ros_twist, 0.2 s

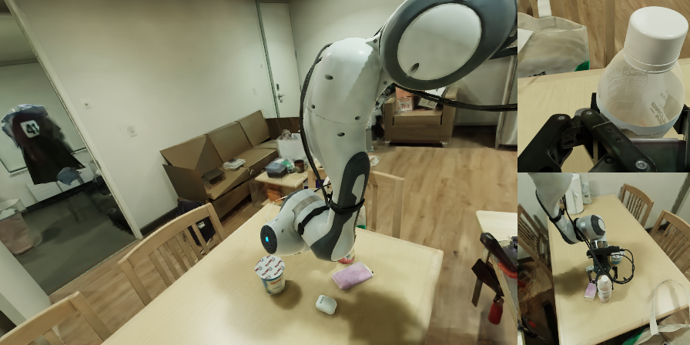R 483 -191 120, -32 -80 -50, -93 37 0, 64. Camera 329 437 659, 52 -76 -40, -85 -47 -22

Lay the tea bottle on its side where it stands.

twist: {linear: {x: 0.006, y: -0.007, z: 0.003}, angular: {x: 0.02, y: 0.02, z: -0.01}}
gripper: {position: 0.024}
